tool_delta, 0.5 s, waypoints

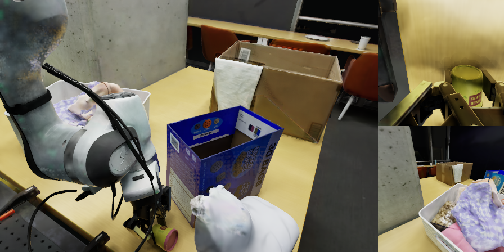R -49 534 368, 21 97 -12, 50 0 87, 42. Camera 558, 3 53 85, 100 -5 0

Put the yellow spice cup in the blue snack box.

R493506433500500498460
